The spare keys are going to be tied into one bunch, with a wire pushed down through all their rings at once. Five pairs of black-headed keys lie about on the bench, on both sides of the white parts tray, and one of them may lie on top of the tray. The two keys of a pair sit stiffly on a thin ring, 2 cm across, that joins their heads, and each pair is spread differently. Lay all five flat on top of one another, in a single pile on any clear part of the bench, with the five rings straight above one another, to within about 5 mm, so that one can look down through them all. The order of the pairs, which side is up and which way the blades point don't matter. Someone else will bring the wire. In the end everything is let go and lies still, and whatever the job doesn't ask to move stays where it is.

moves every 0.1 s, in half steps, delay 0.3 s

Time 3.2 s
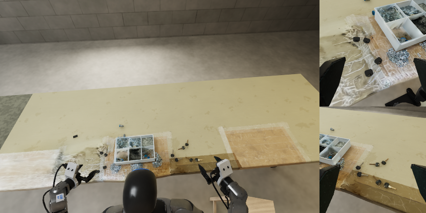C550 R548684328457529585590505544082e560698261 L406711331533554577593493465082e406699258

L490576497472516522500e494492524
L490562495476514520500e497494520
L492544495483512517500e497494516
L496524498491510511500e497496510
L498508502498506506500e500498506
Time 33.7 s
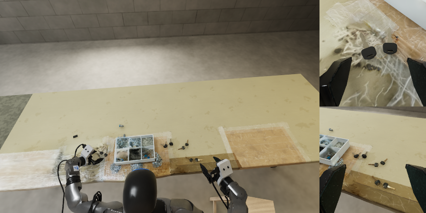C550 R549685329458528586590505543059e560699261 L405736359549564559577500436066e405703292

R478564557506516500500
R478564559504516500500
R478566559502516500500
R482566559498518498500
R484568559496520496500
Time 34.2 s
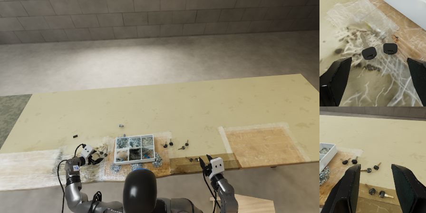C550 R547695338469522592595504531035e559709264 L405736359549564559577500436066e405703292

R482566559490520495500
R482566557488520495500
R482566557482518495500
R482566557478518494500
R484568557472518496500
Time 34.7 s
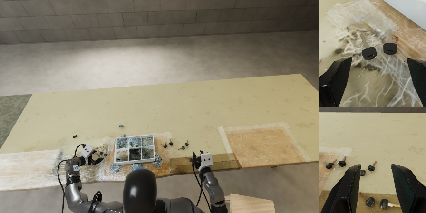C550 R543709351483524595599504517035e557718272 L405736359549564559577500436066e405703292

R482572553468518496500
R482570549466516498500
R483564541468514498500
R486552533472512498500
R488540525476508498500
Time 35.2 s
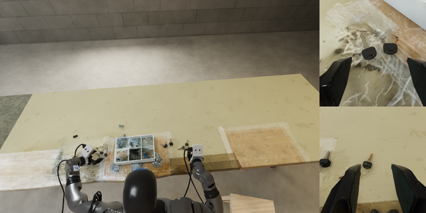C550 R541722364498540592600503501035e556720287 L405736359549564559577500436066e405703292

R486532521482506499500
R489524519486504499500
R487516517490502499500
R489508515492502499500
R489506513494502502500
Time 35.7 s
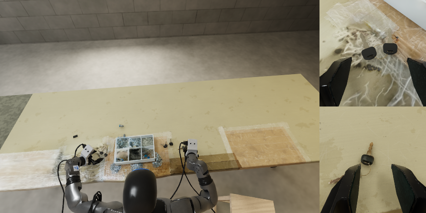C550 R539732370507557582600501491035e553720299 L405736359549564559577500436066e405703292

R489500511
R489500511496500502500
R487498513
R487498513498498502500
R489494509
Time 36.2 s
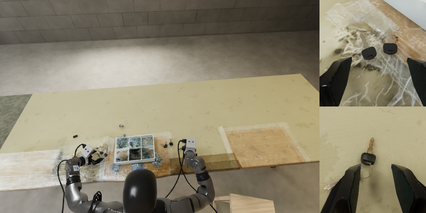C550 R539736373510563577599500487035e551720303 L405736359549564559577500436066e405703292

R491488507
R489486507
R489486507
R489486507
R494490504
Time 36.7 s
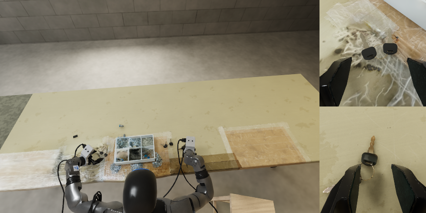C550 R539738373510565575599500487035e550720304 L405736359549564559577500436066e405703292

R494492504
R496494502
R498496502
hold
hold
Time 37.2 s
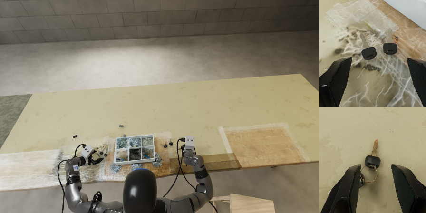C550 R537736374509564576599500488035e550719305 L405736359549564559577500436066e405703292

hold
R501506510
R501510518
R505510516
R505512514
R505514512
R505514512
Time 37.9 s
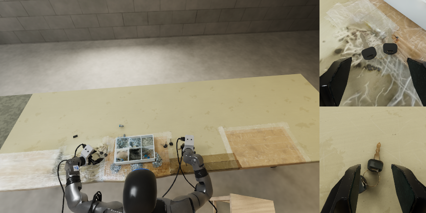C550 R537737376509564576599500488035e549719306 L405736359549564559577500436066e405703292

R505514512
R503510510
R504510506
R502512502
R502510502
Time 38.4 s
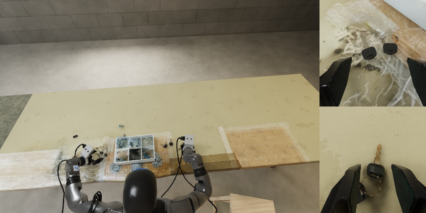C550 R537740378509564576599500488035e548719307 L405736359549564559577500436066e405703292

R504506500
R504502500
R504502500
R504502500
R504502500
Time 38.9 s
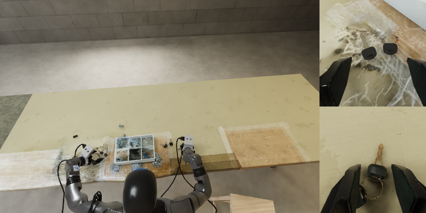C550 R537741379509564576599500488035e548720307 L405736359549564559577500436066e405703292

R504502500
hold
hold
hold
R502502498498500498464
R500502498498500498464
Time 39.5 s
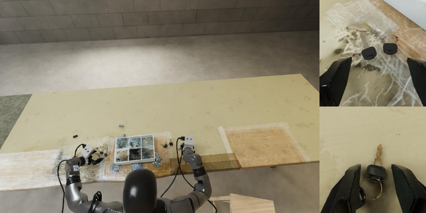C550 R537741379509564577599500488035e548720307 L405736359549564559577500436066e405703292

R498502498498500500478
R498502498498498500480
R498502500498498500480
R498500500500500500480
R502488498
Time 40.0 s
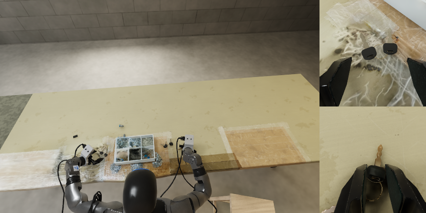C550 R538741379510564577599500487021e548720307 L405736359549564559577500436066e405703292

R500474500
R478468494500504500490
R461460491504508502490
R439468486504512502490
R437476483504512502490
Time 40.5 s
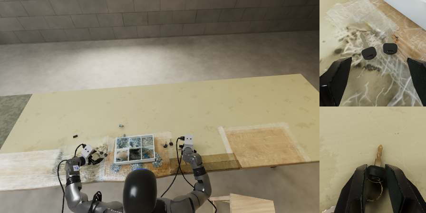C550 R537740378511565575599499487021e547720308 L405736359549564559577500436066e405703292

R455484489502508502490
R463488491502508502490
R464488493502508502490
R458490493504506504490
R466490494504506502490
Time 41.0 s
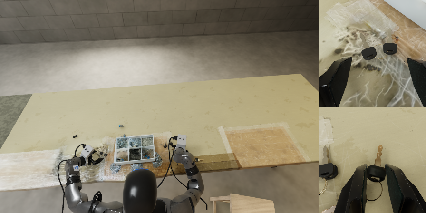C550 R528736375517565574598498480021e540723311 L405736359549564559577500436066e405703292

R476490496
R478490498
R480490499504502502490
R476492498504502504490
R478490496504504502490
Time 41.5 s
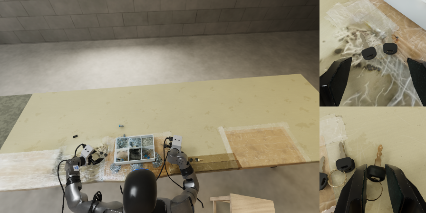C550 R522735374520564574597498476021e535725313 L405736359549564559577500436066e405703292

R478490496
R482490499
R486494499e525474510
R484498499500500506490
R488498501
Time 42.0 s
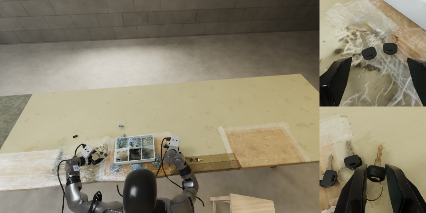C550 R519734373522563574596497473021e535725313 L405736359549564559577500436066e405703292

R492496501
R494496502
R496494502
R498496502
hold
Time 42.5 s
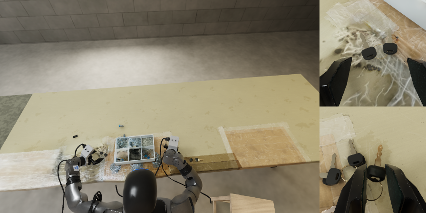C550 R518735373522564574596498473021e538721314 L405736359549564559577500436066e405703292

hold
hold
hold
R491502511
R482504523
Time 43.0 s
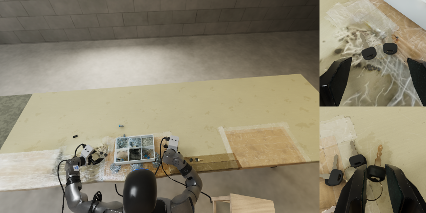C550 R517734373522564574596499473021e538721315 L405736359549564559577500436066e405703292

R484506521
R489510519
R491512519
R488510521
R491510517
R491508515
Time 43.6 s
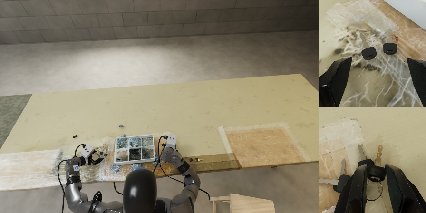C550 R514735376521564574596499473021e536720317 L405736359549564559577500436066e405703292

R493504510
R495508508
R496512506
R496514504
R498510502
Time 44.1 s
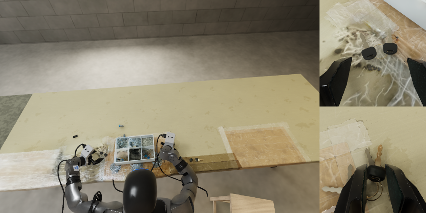C550 R512737379521564574596499473021e533720318 L405736359549564559577500436066e405703292

R500506500
hold
hold
R500502500500500500514
R500502500500500500509
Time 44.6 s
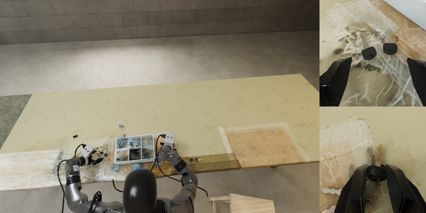C550 R512738380521564574596499473021e533720318 L405736359549564559577500436066e405703292

R500502500500500500507
hold
hold
hold
R500494500
R500486500
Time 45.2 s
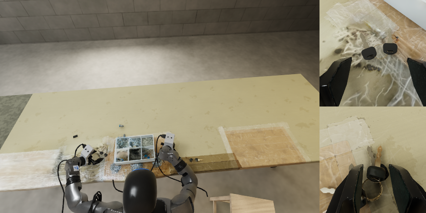C550 R512738380522564574596499473029e533720318 L405736359549564559577500436066e405703292

R509474493498488500505
R515464485498478502505
R528470472496464502500
R531484462494454504500
R535492456494448502500
R533490454496448504500
R533490454496448504500e558482444
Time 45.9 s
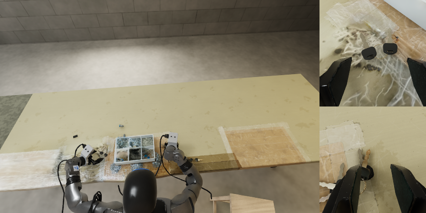C550 R517734377513565575599498484033e540718316 L405736359549564559577500436066e405703292

R535490454496448504500e548482445
R541488457498450502500
R553486460500452496500
R551488460500452496500
R551488462500454496500
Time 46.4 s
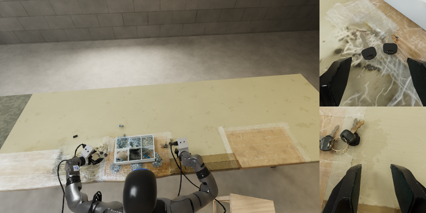C550 R525735367482569570597502523033e554713304 L405736359549564559577500436066e405703292

R549486465502454498500
R542484471504458498500
R535484483504468498500
R527486488504474498500
R527492490504478498500
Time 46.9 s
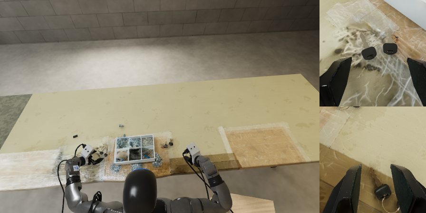C550 R536735356460572557584503555033e562704291 L405736359549564559577500436066e405703292

R527498488502482496500
R523496490502484496500
R521496491502486496500
R519496493502490498500
R516498495502492498500
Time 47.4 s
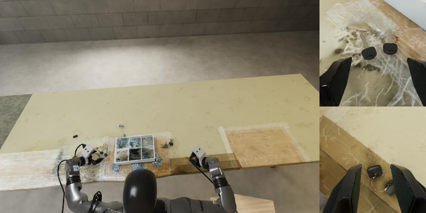C550 R540735353450572549572503570033e564700286 L405736359549564559577500436066e405703292

R516502495500490498500
R516502495500490496500
R512504495
R510500499
R506498500
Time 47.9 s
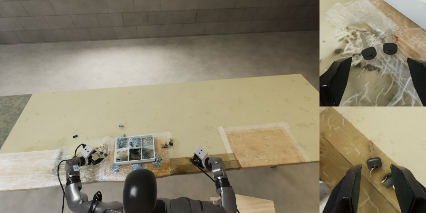C550 R543736351446572544565502576033e564699285 L405736359549564559577500436066e405703292

R506498500
R506496500
R506496500
R506496500
R504496502
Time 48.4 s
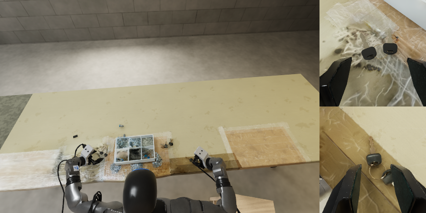C550 R543736350446572543563501577033e564699285 L405736359549564559577500436066e405703292

hold
hold
hold
hold
R488504505
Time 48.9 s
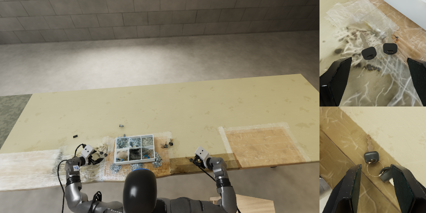C550 R544736350447573543564501577033e564699285 L405736359549564559577500436066e405703292

R479508509
R479510507
R482516503
R484518501
R484520501
R484520501
R488516501
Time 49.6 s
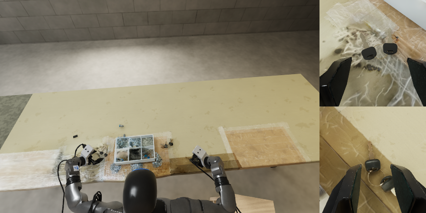C550 R541737352447573543563500578033e564699287 L405736359549564559577500436066e405703292

R492516499
R494520500
R496516500
R498512500
R500506498
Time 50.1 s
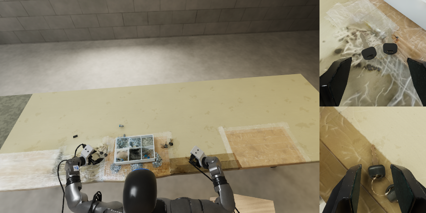C550 R539739353446573543563501578033e563701288 L405736359549564559577500436066e405703292

R498504498
R498504500
hold
hold
R500504498
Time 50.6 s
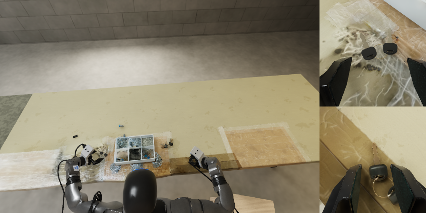C550 R539741353446573543563501577033e563701288 L405736359549564559577500436066e405703292

hold
hold
R500502498500498500466
R500500498500498500466
R500500500500498502479
R500500500500500502480
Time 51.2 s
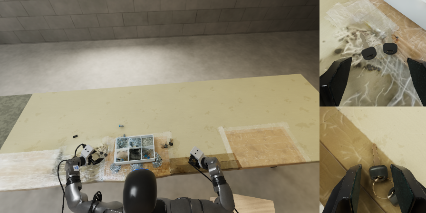C550 R539741353446573543563501577027e563702288 L405736359549564559577500436066e405703292

R500500500500500500480
R500500500500500500480
R500486500
R500470500
R475464512500492500490
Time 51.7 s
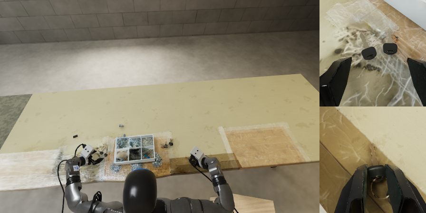C550 R539741353446572543563501578020e563702288 L405736359549564559577500436066e405703292

R448464526502484502490
R430478531498478502490
R430496525494478500490
R430506527492480497490
R436510525494482496490
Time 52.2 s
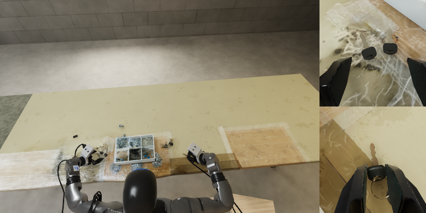C550 R533734357443571542558499581020e562700293 L405736359549564559577500436066e405703292

R459510517494488496490
R469508514494490496490
R471502516496492498490
R467498518500490500490
R475500514500492498490
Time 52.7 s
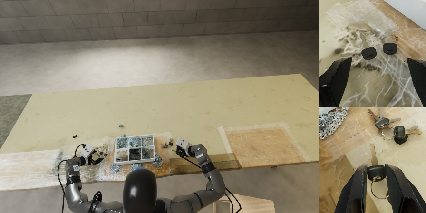C550 R519733363438572531546501589020e558702305 L405736359549564559577500436066e405703292

R481498511500494498490
R483496511
R485496509500496500490
R483494509502494500490
R483494511502494500490
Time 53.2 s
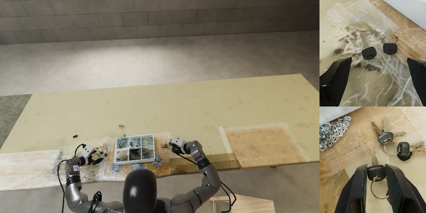C550 R513734365436572527540502592020e554703311 L405736359549564559577500436066e405703292

R481494511502494500490
R483494511
R489494507
R496492506
R498492504
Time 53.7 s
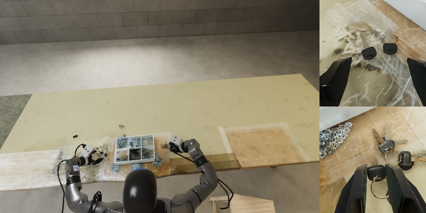C550 R510734367435572524538503593020e552703313 L405736359549564559577500436066e405703292

R496492504
R496492504
R496492504
R498494502
hold
